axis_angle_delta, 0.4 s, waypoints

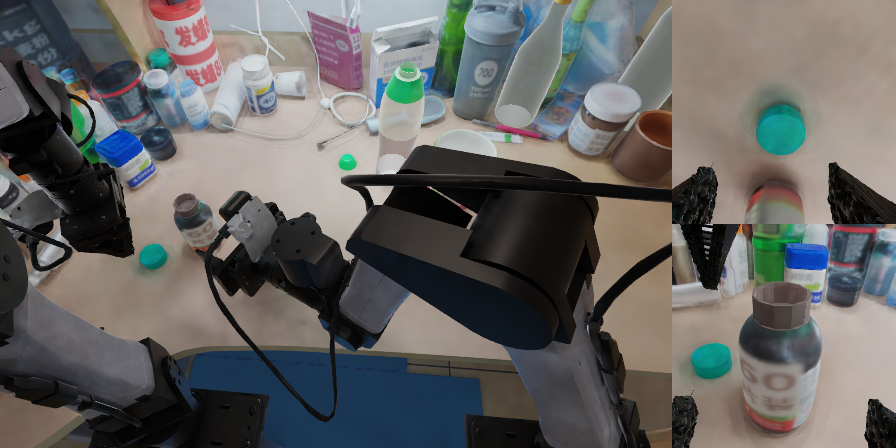R 241 217 73, 47 87 -17, 88 -48 0, 83. L 220 358 88, -2 -1 -100, 86 51 -3, 57. Camera -45 7 557, 54 8 -84, 9 -100 -4

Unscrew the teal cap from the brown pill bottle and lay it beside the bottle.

right position: -0.1 -0.1 0.6; rotation: -0.13 0.99 0.11 0.3; gripper: 8.4
left position: 0.3 0.2 1.2; rotation: 0.30 -0.85 -0.44 2.3; gripper: 5.7
